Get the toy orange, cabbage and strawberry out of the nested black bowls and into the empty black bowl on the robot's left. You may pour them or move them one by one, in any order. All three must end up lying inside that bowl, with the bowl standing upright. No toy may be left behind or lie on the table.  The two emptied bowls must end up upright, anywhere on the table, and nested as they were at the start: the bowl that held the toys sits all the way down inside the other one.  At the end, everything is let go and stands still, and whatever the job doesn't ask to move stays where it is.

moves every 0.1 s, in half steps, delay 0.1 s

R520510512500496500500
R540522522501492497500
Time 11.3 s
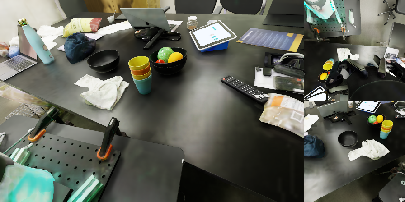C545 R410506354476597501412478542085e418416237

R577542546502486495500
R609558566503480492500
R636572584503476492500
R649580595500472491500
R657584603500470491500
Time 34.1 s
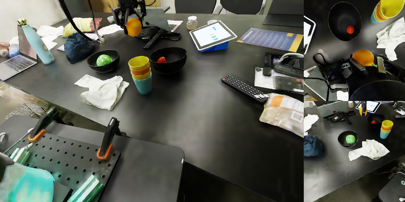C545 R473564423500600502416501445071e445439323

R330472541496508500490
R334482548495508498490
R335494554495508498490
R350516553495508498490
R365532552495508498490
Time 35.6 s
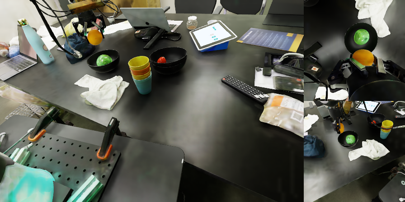C545 R424575440500600501411500454071e428452335

R499484489
R497488490
R498494492
R498500492
R499504494
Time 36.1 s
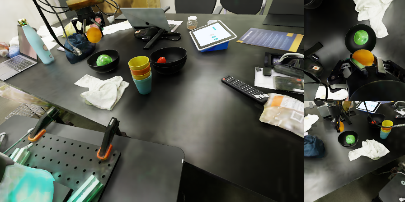C545 R424572439500600500411500454071e428451334

R499504494
R500502496
hold
hold
hold
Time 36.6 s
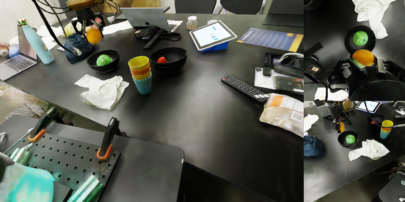C545 R424573438500600499411499454071e429451334

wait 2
R500502504
R500502504
R500502504
R500502504
R499528503
R499556503
R499584503
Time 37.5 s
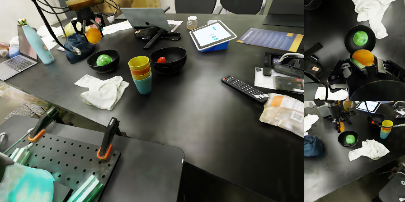C545 R423573438500600500411499454071e429451334

R500604504
R502606508
R504602512
R504588516
R504578521
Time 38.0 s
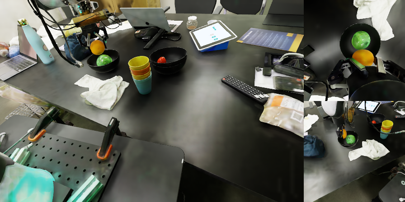C545 R423588436499600499411499454071e429457338

R505562522
R505550524
R505534522
R506524521
R505516520501500497514
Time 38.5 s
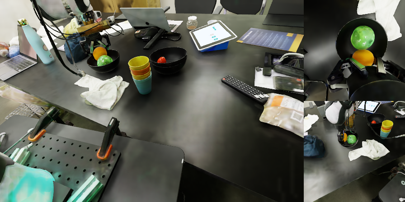C545 R423596436498600499411498454071e429463340

R505514520501500497511
R506514517501500497511
R505516515501500497505
R504516512
R502514508
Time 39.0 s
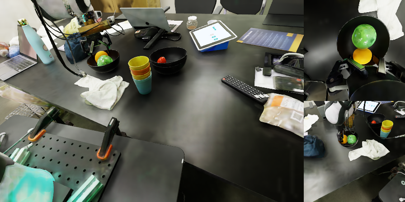C545 R423597438499600500411499454082e429464341

R501508506
hold
R500496500
R501494497
R500494496
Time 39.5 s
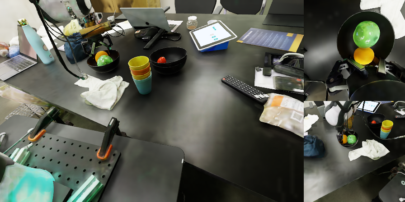C545 R423599439500600501411500454082e428467342

R501496493
R501496493
R501496493
R501496493
R501496493
R499496494
R499496494
R500496496
R500494496
R500496496
R498496496
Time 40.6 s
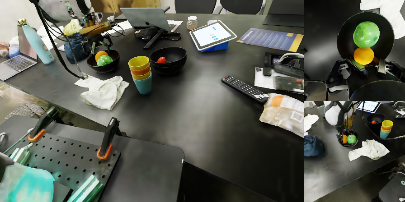C545 R424599439500600500411500454082e428466341

R498498496
hold
hold
hold
hold
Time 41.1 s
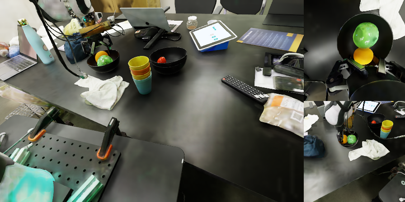C545 R424598438500600500411500454082e428465341

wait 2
R498478501
R498458501
R500416500500498500479
R501382497498496501479
R521350485498476501481
R541334475498458501492
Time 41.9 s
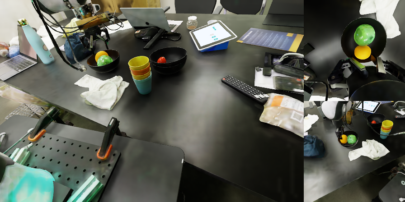C545 R424588440500600500412501453065e429459338

R586352452498442501500
R622376436498434501500
R654418423498430501500
R666448416499430503500
R669474417499428503500
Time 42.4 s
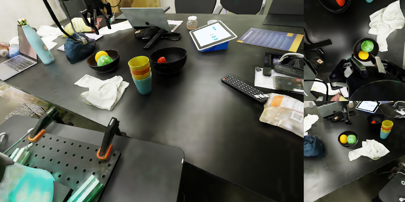C545 R443563433501600500431500427061e436442327

R664488422501428502500
R662498430504426503500
R659504438505426502500
R660514444506428504500
R662522448508428503500
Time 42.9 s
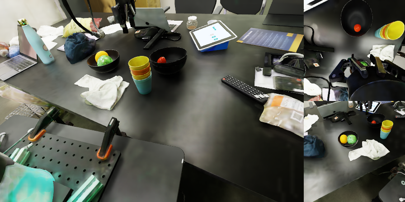C545 R476561416500600496466497406061e449436318

R647542455508432503500
R632558465509434500500
R592572487509446500500
R555582508508454503500
R523564524508468503500
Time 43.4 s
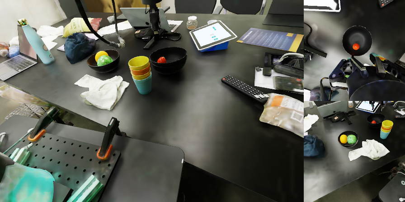C545 R501567403501600496502496400061e460437313

R510544533508480503500
R508522538509488500500
R513510538509490500500
R515506535509492500500
R516508532509492500500
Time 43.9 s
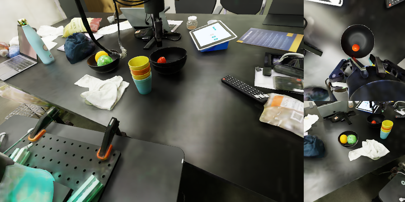C545 R502573403500600496510496401061e463440315

R513510527507494501500
R510512520504496500500
R505510511
R501506506
hold
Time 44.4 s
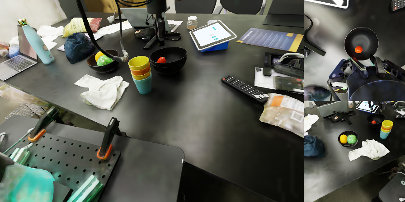C545 R504574407500600500513500401061e464442316

R497496499
R498494496
R500496496
R499496494
R499496494
R499496494
R499496494
R499496494
R498520496
R497546499
R496584500
R497618504
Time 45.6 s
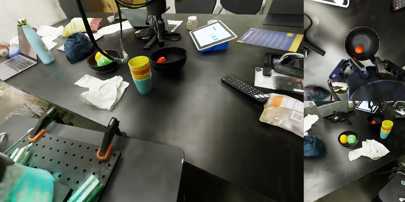C545 R503576407500600499514499401061e465444317

R498628505
R500624509
R504602513
R507582519
R508560521
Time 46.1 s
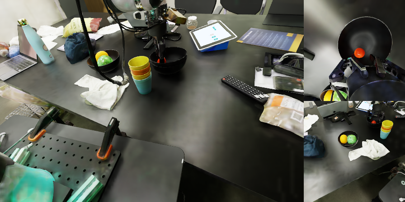C545 R502595405499600499515499401061e468453322

R507544519501506497500
R506530517
R507520514
R507516514501504497460
R506514513501504497460
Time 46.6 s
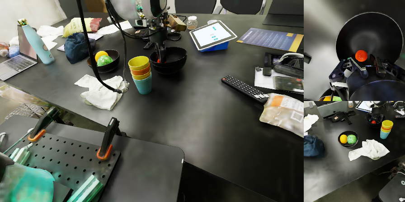C545 R502600406499600499514500401060e469457324

R503514510501504497460
R501512506501502497460
R501510502500500500460
R500510500500500500460
R499510498500500500460
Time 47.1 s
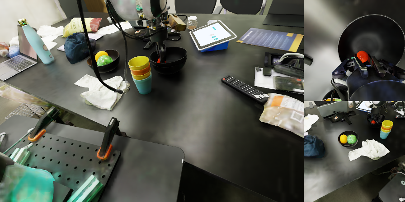C545 R503600407500600500513500401040e469458325

R498510496500500500460
R498510496
R498510496
R498510496
R498508496
R498508496
R498508496
R498508496
R498508496
R498508496
R498508496
R498508496
R498508496
R498508496
R498508496
R498508496
R498508496
R498508496
R498488496
R498468496
R497428495
R497390495
R495364494499516503490
R487350484497532504490
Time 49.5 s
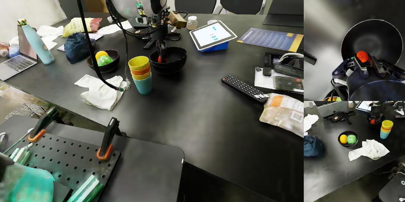C545 R505596410502600502512502401040e468456324

R471354479496554506490
R459364476495570507490
R440378479495580507490
R431388483494584505490
R419402489494584505490
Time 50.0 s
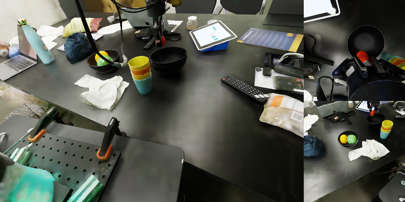C545 R503576413502600503475503403040e462446320

R411412493494586505490
R406426496495586507490
R404436497496586506490
R403446499496586506490
R403452499496586506490
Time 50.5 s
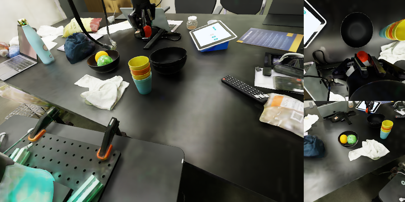C545 R488566419502600502429503430040e452440321

R403458499495586507490
R403460502495586507490
R403464504495588507490
R406466509496588506490
R407470511496588506490
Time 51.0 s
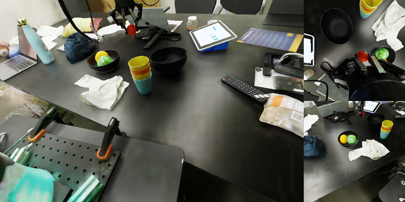C545 R472564424502600502403502477040e443439324

R408474513496586506490
R409480514495586507490
R410488516495586507490
R411498520495586507490
R412506522495588507490
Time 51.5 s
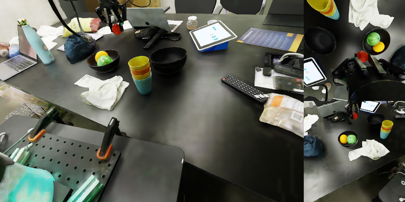C545 R455563430502600503405501531040e435440326

R416520520494588505490
R420530520494588505490
R439540513495580507490
R457546508495574507490
R479530502495550507490
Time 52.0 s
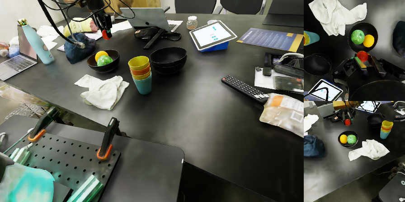C545 R440570435502600502434500575040e427445331

R494512501496530506490
R497494499498514505490
R496484497498508505490
R493482495498504505490
R492482493499504507490
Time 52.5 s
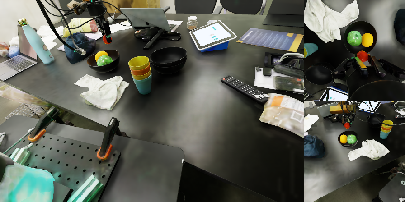C545 R439575436503600501447501585040e425449333

R493484490498502505490
R495486489
R496488487
R496488488
R498492487
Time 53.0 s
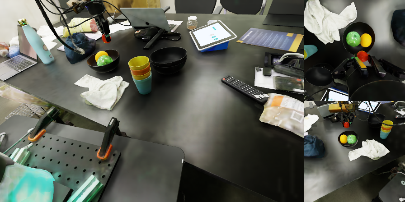C545 R439573436501600501449499586040e425449333

R499496489
R500500491
R501502493
R500502496
hold
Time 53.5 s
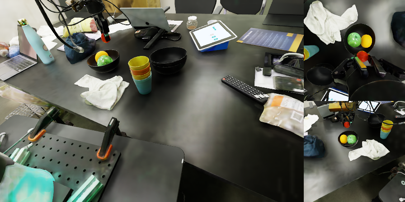C545 R438573435500600500448500586040e425448332

hold
hold
R500500504
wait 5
R498528501
R496554497
R496590497
R498620501
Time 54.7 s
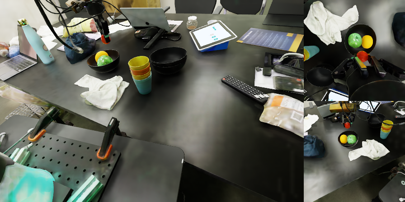C545 R438575433500600499448500585040e425449333

R498624505
R501616511
R501598515
R500584522
R500564522
